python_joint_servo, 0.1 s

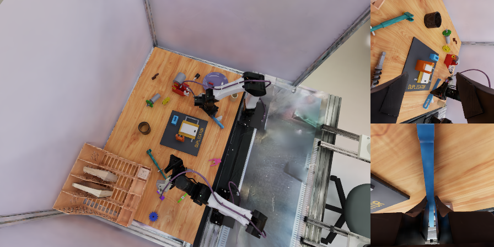R joints 20 95 53 -49 -2 49, 212 -197 17, -4 2 -100, -49 -87 0, 10. L joints -9 60 46 -15 12 -62, 323 191 217, 81 -32 -48, 28 -51 82, 84. Camera 214 303 1349, 10 -28 -95, -94 -34 0
right.servo_j([0.343, 1.662, 0.930, -0.861, -0.041, 0.856])
right.gripper.move(0.010)
left.servo_j([-0.149, 1.045, 0.806, -0.262, 0.204, -1.079])
left.gripper.move(0.084)

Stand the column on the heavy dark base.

right.servo_j([0.343, 1.649, 0.947, -0.891, -0.041, 0.856])
right.gripper.move(0.000)
